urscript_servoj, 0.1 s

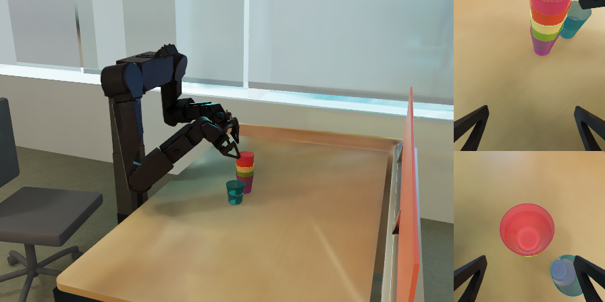R joints -12 7 38 -119 -11 -6 78, 362 9 183, 56 42 -71, 60 -80 1, 99. L joints -19 -34 -3 130 35 -15 -60, 272 189 151, 54 -44 -71, -63 -78 0, 99. Camera 933 -1674 836, -32 88 -34, 94 34 0
servoj([-0.2098, 0.1278, 0.6627, -2.0741, -0.1918, -0.1106, 1.3698]) # right
rq_move(4) # right
servoj([-0.3232, -0.5897, -0.0512, 2.2613, 0.6175, -0.2609, -1.0410]) # left
rq_move(2) # left

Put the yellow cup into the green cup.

servoj([-0.1755, 0.1495, 0.6593, -2.1234, -0.1915, -0.1143, 1.3659]) # right
rq_move(0) # right
rq_move(0) # left
